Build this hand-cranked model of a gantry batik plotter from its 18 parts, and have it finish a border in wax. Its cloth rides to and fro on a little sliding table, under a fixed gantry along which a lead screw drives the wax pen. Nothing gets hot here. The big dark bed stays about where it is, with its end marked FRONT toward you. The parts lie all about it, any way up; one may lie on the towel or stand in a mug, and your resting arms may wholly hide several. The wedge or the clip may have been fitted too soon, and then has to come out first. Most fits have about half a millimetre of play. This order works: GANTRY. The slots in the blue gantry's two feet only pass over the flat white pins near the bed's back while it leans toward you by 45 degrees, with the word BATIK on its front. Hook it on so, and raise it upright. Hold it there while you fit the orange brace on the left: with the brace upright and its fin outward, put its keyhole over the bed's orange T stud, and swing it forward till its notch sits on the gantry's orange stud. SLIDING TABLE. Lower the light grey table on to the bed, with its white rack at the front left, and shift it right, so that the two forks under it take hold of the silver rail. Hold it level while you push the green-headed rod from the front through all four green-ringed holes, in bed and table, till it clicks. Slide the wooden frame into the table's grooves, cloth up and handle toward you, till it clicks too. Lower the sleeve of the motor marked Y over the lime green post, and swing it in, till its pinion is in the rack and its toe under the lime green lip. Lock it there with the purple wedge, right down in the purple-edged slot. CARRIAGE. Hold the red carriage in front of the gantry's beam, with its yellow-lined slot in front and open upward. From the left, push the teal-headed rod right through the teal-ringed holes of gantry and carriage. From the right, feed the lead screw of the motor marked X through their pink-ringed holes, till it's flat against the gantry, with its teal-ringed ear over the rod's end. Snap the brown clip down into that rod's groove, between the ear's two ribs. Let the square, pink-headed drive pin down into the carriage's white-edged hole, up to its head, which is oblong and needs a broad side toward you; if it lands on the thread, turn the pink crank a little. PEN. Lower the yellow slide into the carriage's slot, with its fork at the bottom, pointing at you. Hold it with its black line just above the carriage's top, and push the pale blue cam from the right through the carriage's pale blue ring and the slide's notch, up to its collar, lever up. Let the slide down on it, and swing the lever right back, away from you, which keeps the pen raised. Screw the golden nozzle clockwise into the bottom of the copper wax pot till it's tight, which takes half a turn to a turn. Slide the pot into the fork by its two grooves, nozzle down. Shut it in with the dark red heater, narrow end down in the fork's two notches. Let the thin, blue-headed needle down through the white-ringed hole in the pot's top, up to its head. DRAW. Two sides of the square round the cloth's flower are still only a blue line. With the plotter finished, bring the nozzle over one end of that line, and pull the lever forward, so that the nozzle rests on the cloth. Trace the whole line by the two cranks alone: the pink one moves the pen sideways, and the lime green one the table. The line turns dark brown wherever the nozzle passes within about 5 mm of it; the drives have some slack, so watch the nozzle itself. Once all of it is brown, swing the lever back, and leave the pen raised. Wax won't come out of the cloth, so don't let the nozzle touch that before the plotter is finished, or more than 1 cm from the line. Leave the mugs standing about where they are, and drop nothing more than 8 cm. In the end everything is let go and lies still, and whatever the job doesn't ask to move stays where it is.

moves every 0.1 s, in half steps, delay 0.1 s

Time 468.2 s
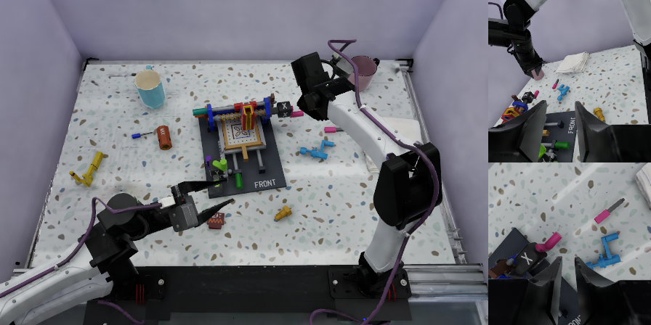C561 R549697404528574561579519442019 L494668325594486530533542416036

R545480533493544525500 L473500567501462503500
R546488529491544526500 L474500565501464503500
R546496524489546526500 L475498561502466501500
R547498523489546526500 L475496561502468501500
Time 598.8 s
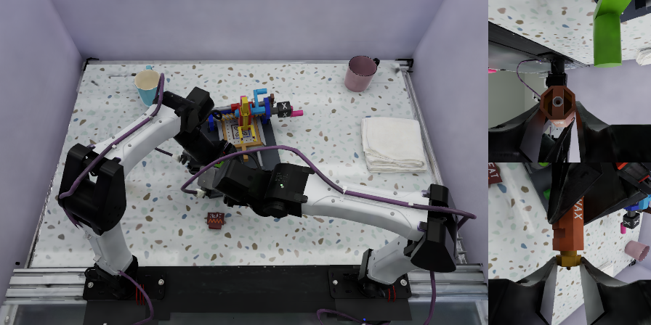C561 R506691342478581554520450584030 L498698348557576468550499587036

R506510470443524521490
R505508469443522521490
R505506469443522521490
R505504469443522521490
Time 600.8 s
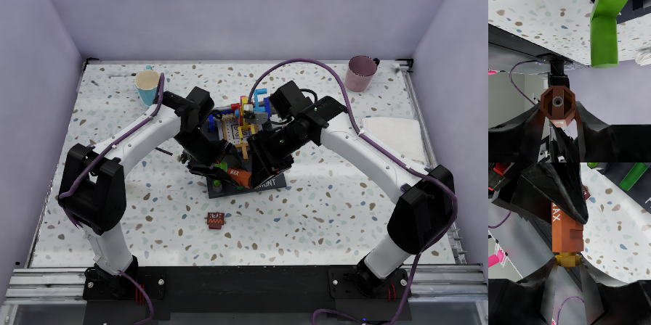C561 R505691343435575484558562552030 L498698348556577469550499587036

R501494494492502503490
R501496494493500501490
R501496492493500501490
R501496492493500501490
R501494492493502501490
R501494492493502501490
R503496493493502501490
R503496493493500501490
R502496494
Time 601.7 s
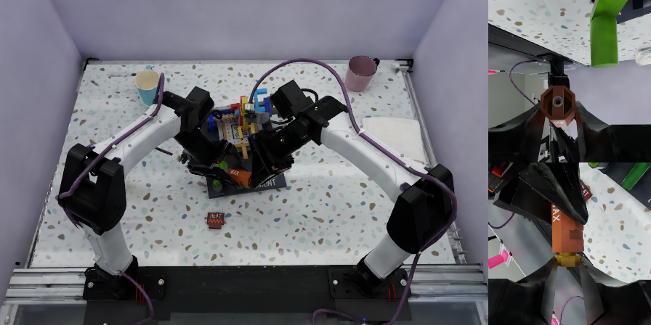C561 R505691343435574484558563551030 L498698348557576469550499587036

R501498494
R501498494
R500498496
hold
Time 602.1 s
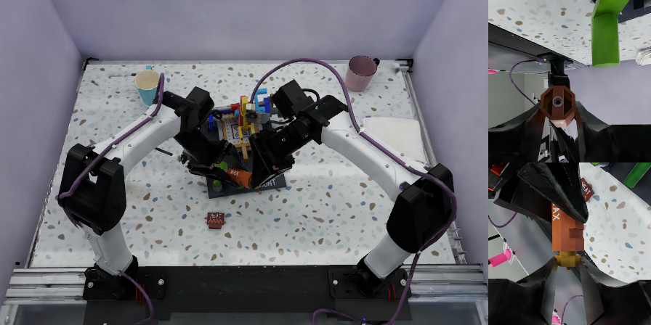C561 R505690343434573482558564550030 L498698348557576469550499587036

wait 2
R501498498500500500527
R501500498500500500527
R501500498500500500526
hold
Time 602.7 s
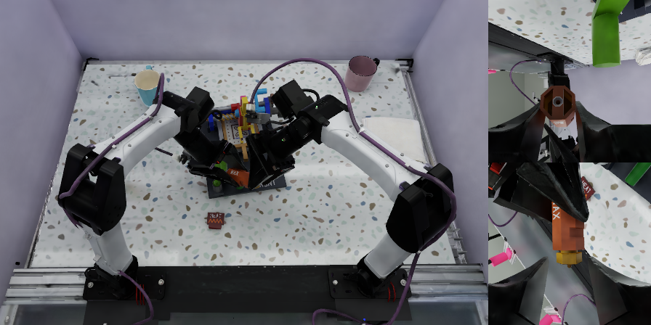C561 R506690342435573481558565549056 L498698348557576469550499587036

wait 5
R502504510507500499500
R504508515511502496500
R508508506526496491500
R512508498541492487500
R514506497552488486500
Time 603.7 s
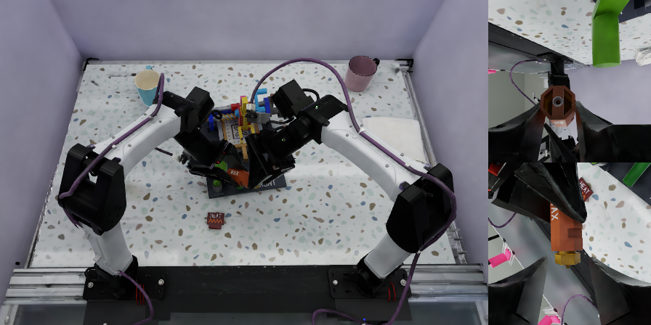C561 R506691343436575485560561552056 L498698348557576469550499587036

R515502496559484484500
R514502508563486486500
R514508517564488484500
R514510519564488484500
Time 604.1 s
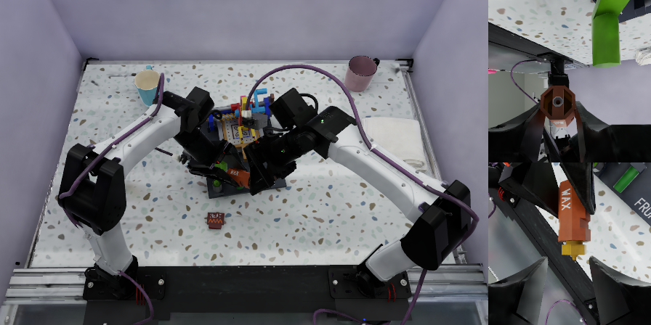C561 R507689340441581501557541572056 L498698348557576469550499587036

R513506521563486486500
R509502524565486487500
R509502526566486489500
R507500525566484489500
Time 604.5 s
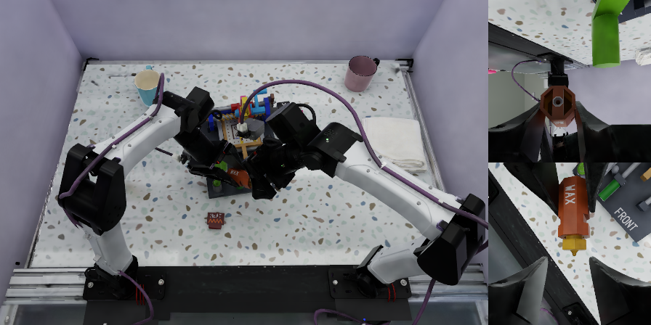C561 R508689339443581515552521583056 L498698348556576469550499587036

R507498525566484489500
R503494528565484491500
R503492528565482491500
R501492527564482493500
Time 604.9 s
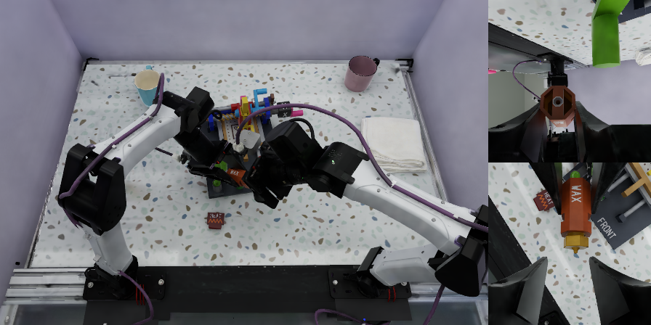C561 R508690338444578528543498590056 L498698348556576469550499587036

R501490527564480493500
R500488524564480493500
R499486523564478493500
R497486523563478495500
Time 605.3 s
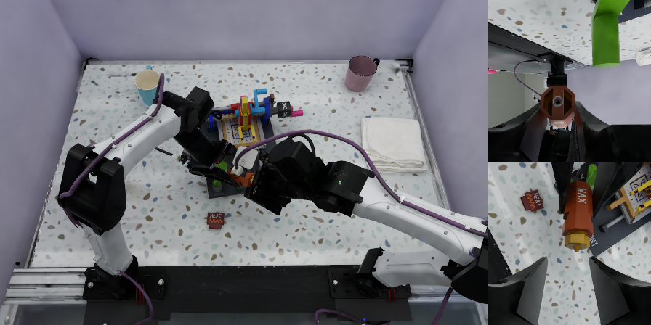C561 R509690338442571539530475592056 L498698348556576469550499587036

R497486523563476495500
R497484523563476495500
R496482520561474494500
R494480519561474496500
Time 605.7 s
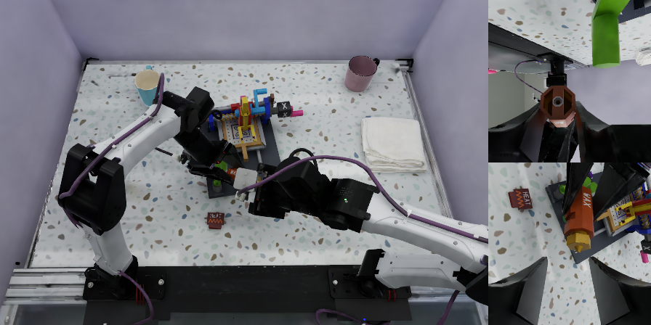C561 R509691338437563546516453587056 L498698348556576469550499587036

R493482517559472495500
R491484511559470495500
R487484505556466496500
R490484509555468494500
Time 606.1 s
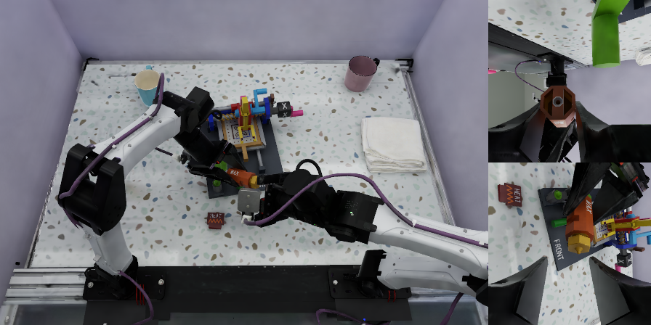C561 R509691337431555548500434576056 L498698348556576469550499587036

R494484515555468494500
R493484512553468493500
R493488510553466493500
R495488511552468490500
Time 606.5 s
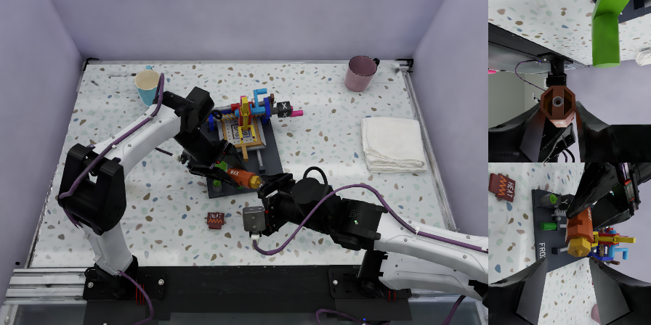C561 R509691337426548546485421559056 L498698348556576469550499587036

R499490513552468490500
R497490512552470486500
R495490511553472484500
R492492509554474482500
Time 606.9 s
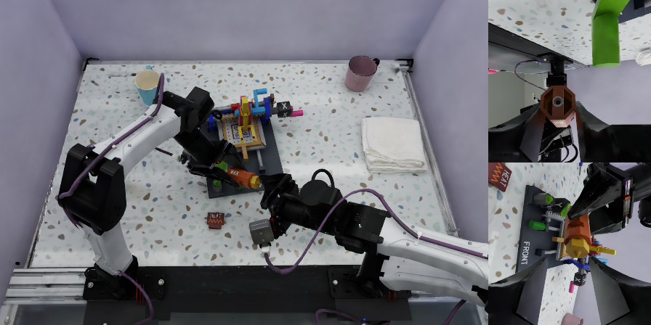C561 R509691338422544544470412535056 L498698348556576469550499587036

R493494510554476480500
R493502510555478478500
R493506512553478477500
R494512513549482478500
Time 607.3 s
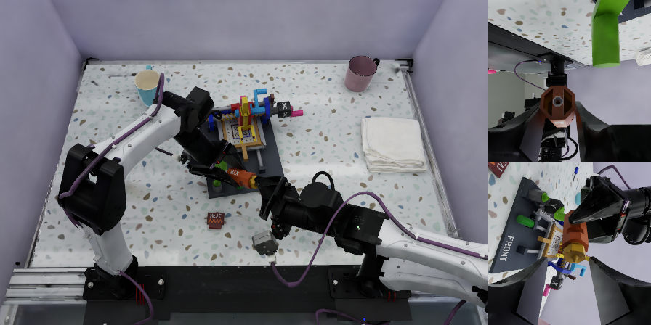C561 R508692338421543543459410514056 L498698348556576469550499587036

R496516514543484477500
R499512513532490486500
R498496514522496494500
R497480516517502501500
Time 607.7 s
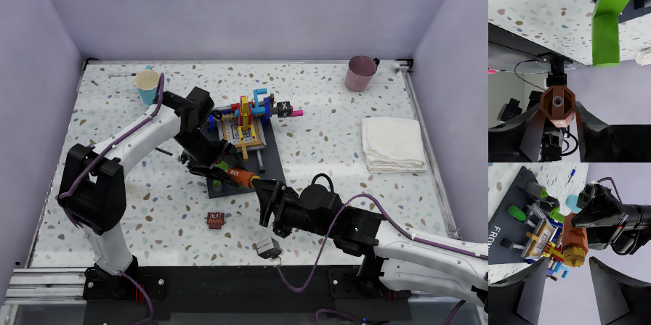C561 R507694339421544543450413497056 L498698348556576469550499587036

R497478516512504503500
R498478514511504505500
R498480514511504505500
R498480514508506506500
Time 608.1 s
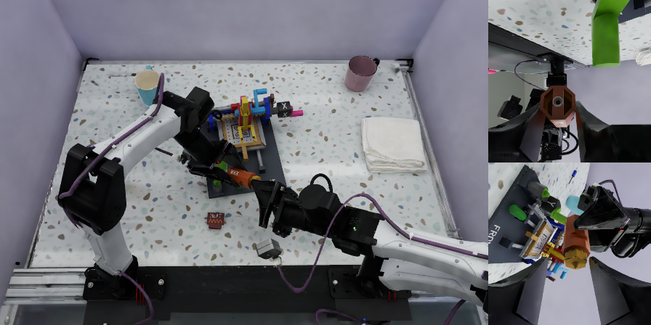C561 R507694339421544543450414496056 L498698348556576469550499587036

R498480514508506506500
R500482515509506504500
R501484513507504503500
R500488511506504502500
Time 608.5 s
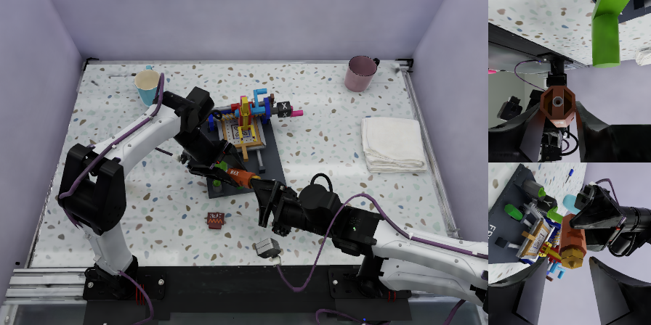C561 R507692339420542544451413494056 L498698348556576469550499587036

R501492507
R500496504
hold
hold
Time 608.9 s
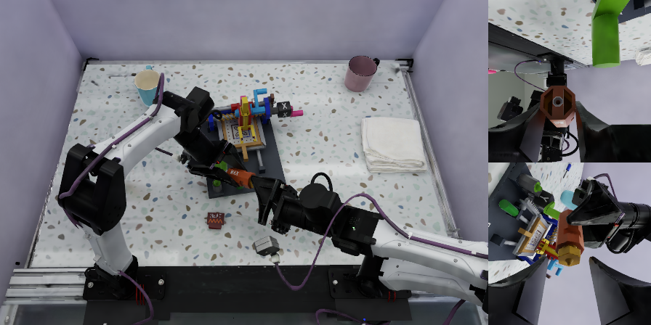C561 R507691340421540546452413494056 L498698348556576469550499587036

hold
hold
R500500500500500500460
R500500500500500500460
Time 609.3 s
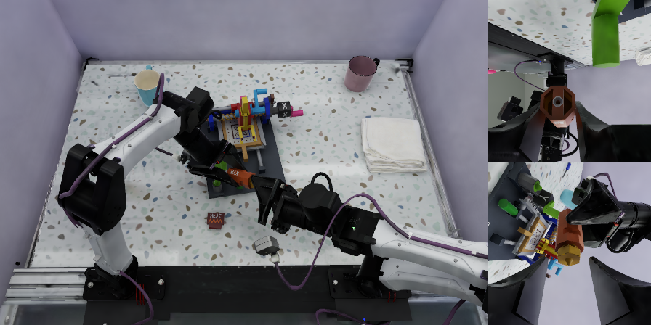C561 R507691340421540546452413493046 L498698348556576469550499587036

R500500500500500500460
R500500500500500500475
R500500500500500500475
R500500500500500500475
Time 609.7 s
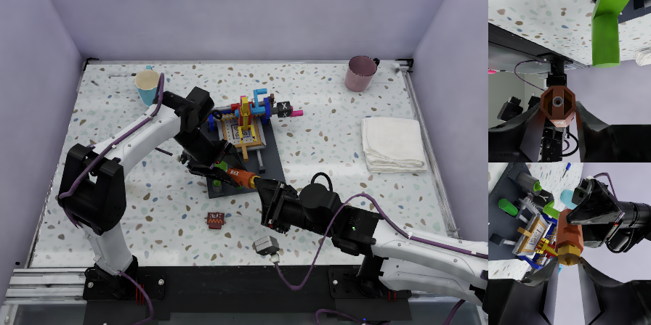C561 R507691340421540546452413493026 L498698348556576469550499587036

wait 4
R498500499486506507490
R496500498472512514490
R496500498461518520490
R498500499452522525490
R499500497449524526490
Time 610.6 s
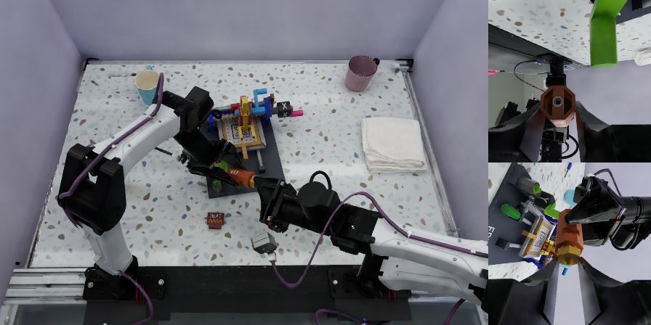C561 R506691341421541546457410507026 L498698348557577469549498587036

R499500497449524528490
R499500497449524528490
R499500497448524530490
R499500497446524529490
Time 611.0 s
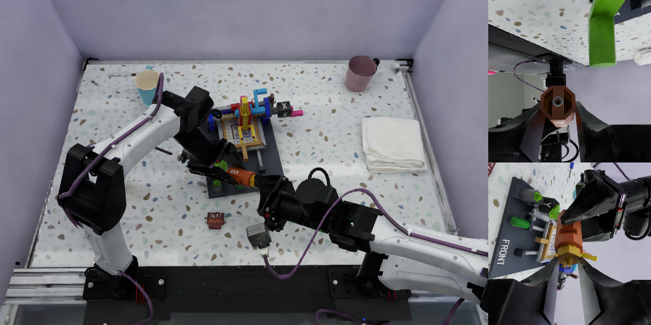C561 R506691341421541546471410531026 L498698348557577469549498587036

R500500500446524529490
R499500497446524529490
R499500497446524529490
R499500497446524529490
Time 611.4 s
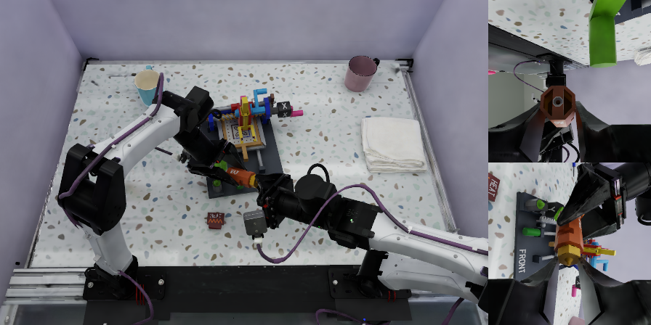C561 R506690341422542546486416553026 L498698348557577469549498587036

R499500497446524529490
R499500497445524531490
R499500497445524531490
R498500499445524531490
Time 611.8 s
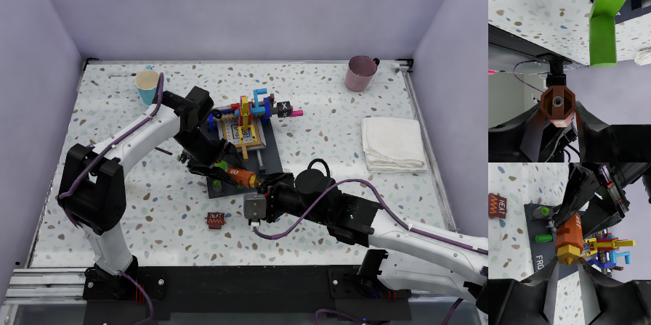C561 R506690341421542545506432573026 L498698348557576469549498587036

R498500499444522528490
R498500499446522529490
R498500499446522529490
R499502497446524529490
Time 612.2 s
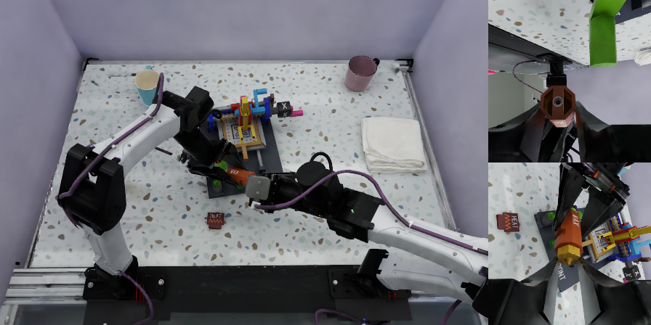C561 R505689342421542544520450584026 L498698348557577469549498587036

R499500497444524528490
R499502497458518521490
R499502497472512514490
R499502497485506509490
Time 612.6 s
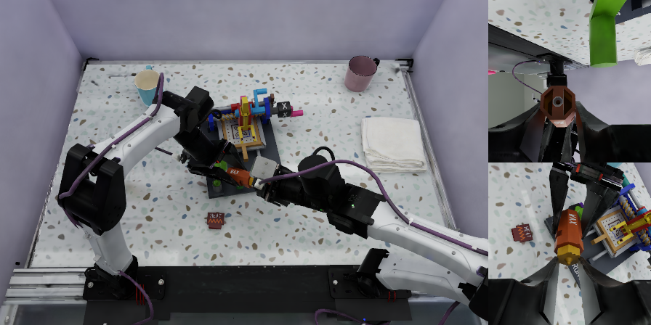C561 R505689342421542544533470589026 L498698348556577469549499587036

R499502497491502505490
R499502497494502504490
R499502497495500502490
R500500500483506510490
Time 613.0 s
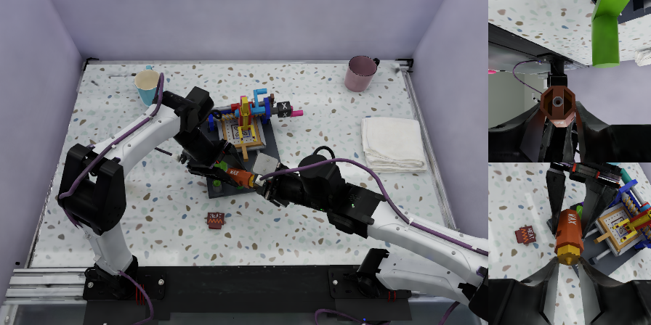C561 R505689342421542544535473590026 L498698348556577469549499587036

R500500500471512516490
R498500499460516522490
R496498498455520524490
R494496499453520528490
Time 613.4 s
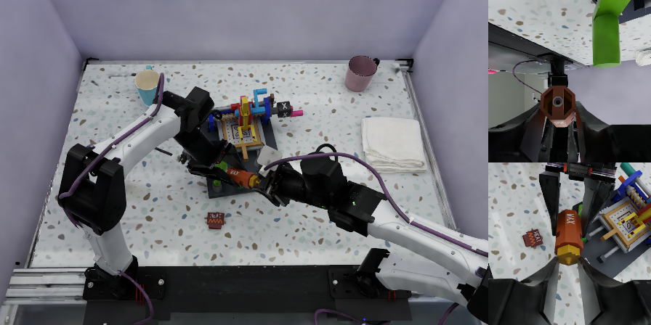C561 R506689342420542543542490590026 L498698348556577469550499587036

R493492501452522529490
R494496499452520529490
R494498499452520529490
R495508496451520527490
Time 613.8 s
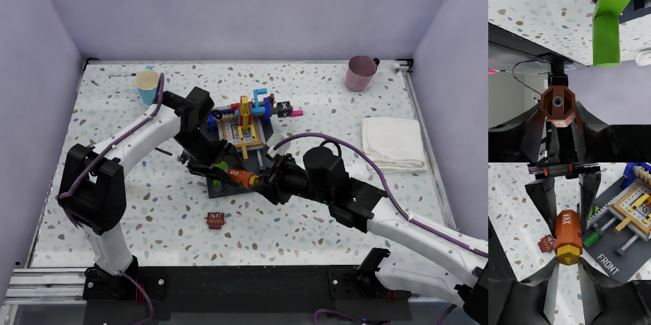C561 R506689343419542542552516584026 L498698348556577469550499587036

R498516495453520523490
R498518495464514517490
R498516495464514517490
R498516495463514519490
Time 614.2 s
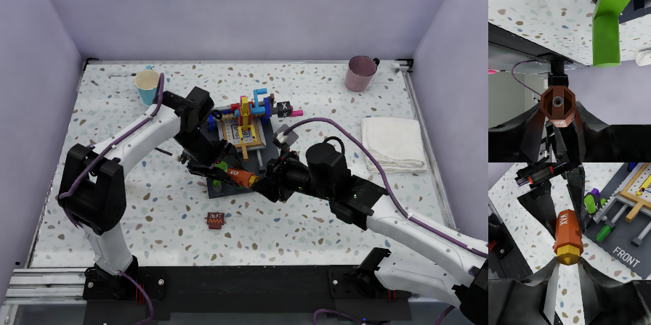C561 R506689343419542542557537573026 L498698348556576469550499587036

R498516495458518521490
R498516495457518525490
R499516497455520524490
R499516497454518526490
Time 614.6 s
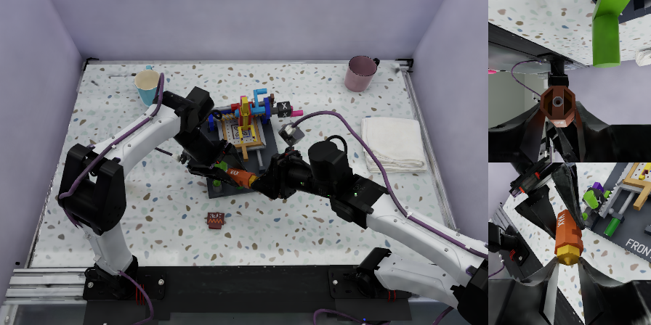C561 R506689343419541542559556559026 L498698348556577469550499587036

R499516497454520526490
R499516497452520525490
R499514497449522526490
R501514498447524527490
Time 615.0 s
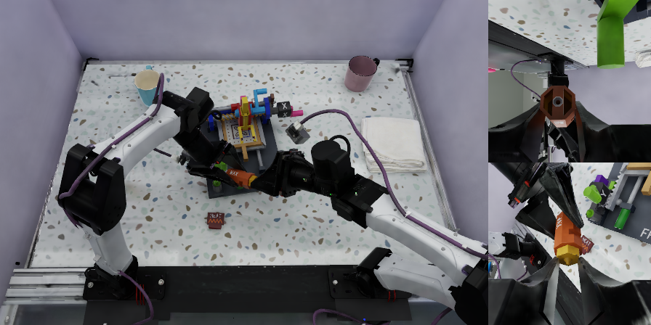C561 R506689343418540541556570544027 L497698347556576467548502588036

R503518499448526525490 L502500505505502498490
R506520502448528525490 L504500506508504497490
R503510503457522518490 L504500506508504497490
R502500505468518514490 L504500506506504496490
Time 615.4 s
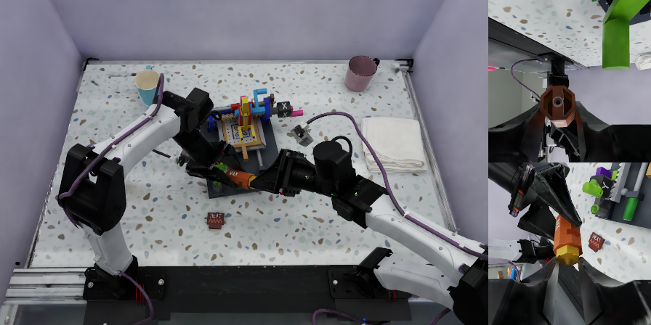C561 R506689344417539541552581528027 L497698347555577467548503588036

R500500504476514509490 L504500506506504496490
R501500503479512508490 L504500506506504496490
R501500503482510507490 L504500506506502496490
R501500503482510507490 L504500506505502498490
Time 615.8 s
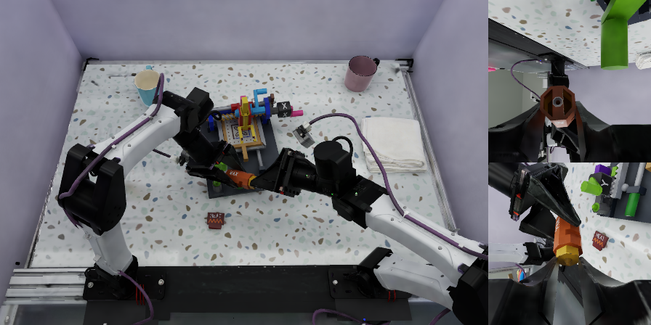C561 R506689344418539541551583524028 L497698347555577467548502587036

R501500503484510506490 L503500503
R499500502484510506490
R499500502484508506490
R499500502487506505490
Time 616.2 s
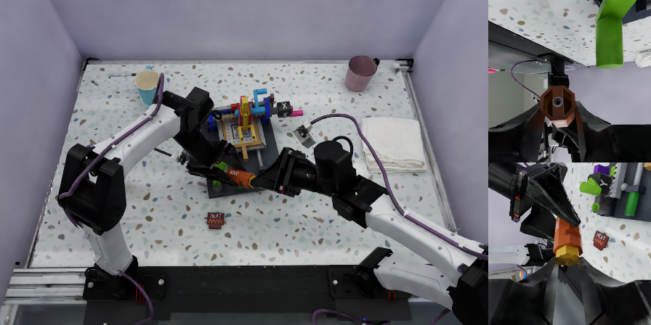C561 R506689344418539541551584520028 L497698348556577468549500587036

R500500500491504505490
R500500500495502502490
hold
hold
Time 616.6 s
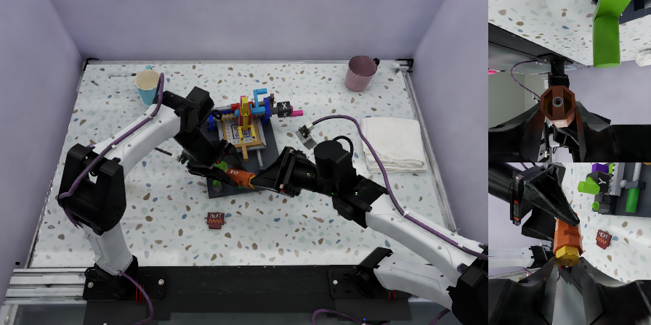C561 R507689344418540542549586515029 L498698348556577469550499587036

hold
hold
R498500499503498499540
R498500499503498499540
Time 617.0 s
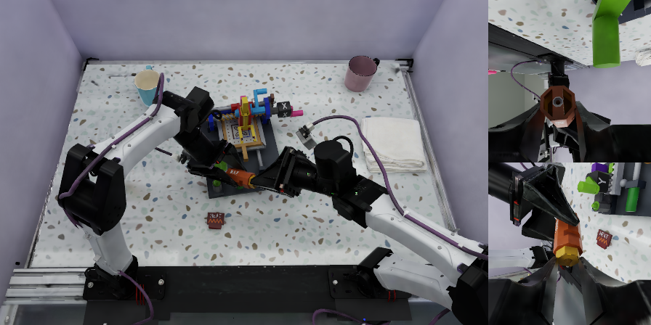C561 R506690345419540542549586512047 L498698348557577470550497586036

R498500499504498500539
R501498498511496496506 L492500494491496505490
R501498498511494496500 L486500492489496506490
R502502496511494496500 L487500490489496506490
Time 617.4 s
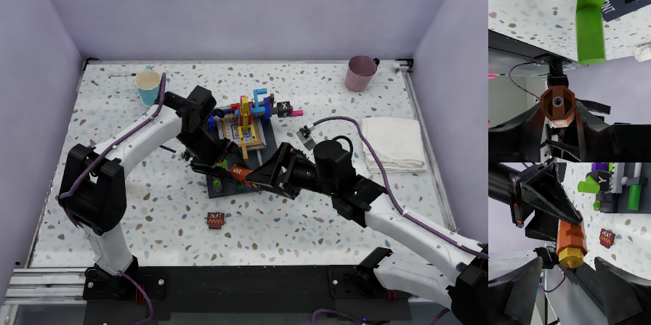C561 R506689345418540542548587511069 L499698349557577471551495586036

R501500498511496496500 L489500491489496506490
R502500496508496497500 L492500494491496505490
R504508491502494494500 L494500498495496502490
R506516487497494492500
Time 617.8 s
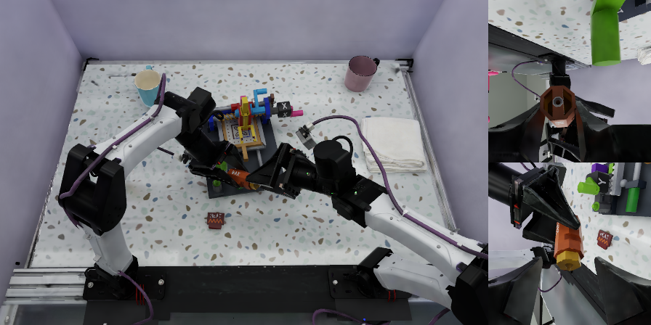C561 R506690345418540542549586515069 L498698347556577468551498586036

R525504467500490496500 L495506507502498505490
R544492449503486497500 L491512507505498509490
R552488461502484505500 L494514515518504519490
R548502480497482507500 L494514524532508527490
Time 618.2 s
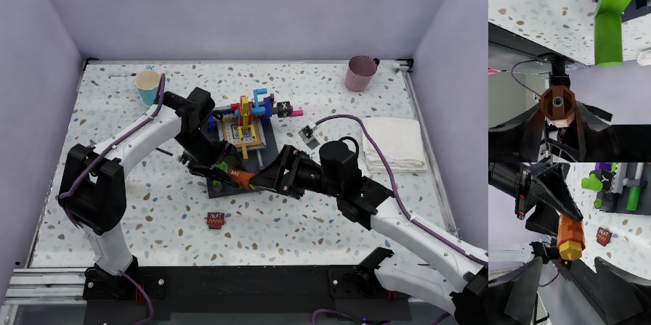C561 R512682342415533542545586525069 L497698348554579470550498586036

R537544516482482505500 L498512530543512532490
R525570537473480506500 L500514530547514533490
R513566534474480509500 L499518523539512530490
R511548540481480514500 L495518526539512530490
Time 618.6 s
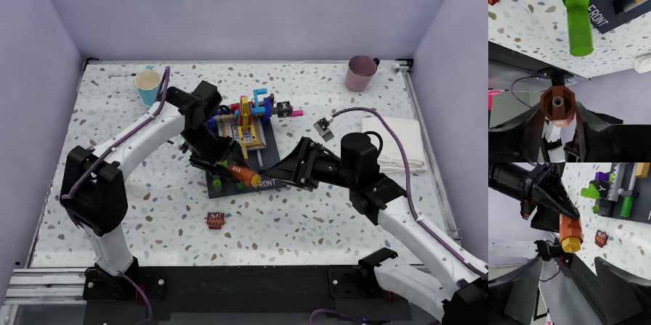C561 R517689350414535537544588518069 L499698351544587480555491583036

R509526543486480518500 L495516531541512531490
R510508542491480520500 L497512531538512528490
R513516551488482519500 L499514532542514529490
R512516553485480520500 L497518536543514532490
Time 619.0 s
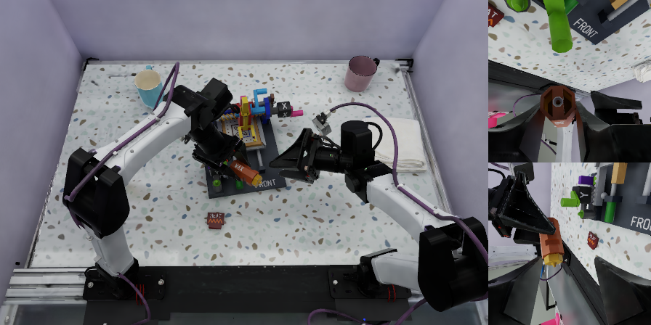C561 R520695358410533530537592512069 L499698353535593492560485579036

R509514543486482518500 L496520533539514530490
R513522545481482518500 L499520537541514531490
R516526544479482519500 L501522542545516533490
R514520539481484518500 L499522541539514530490
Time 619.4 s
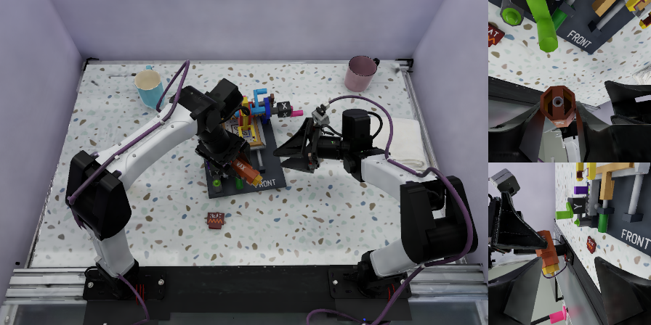C561 R522700368407528523530595506069 L499698355524597504566481573036

R516530544478488516500 L503522543542514529490
R517532542475488517500 L503520547542512529490
R515532550473490517500 L504520550544512530490
R512524532477492512500 L510516552547514532490
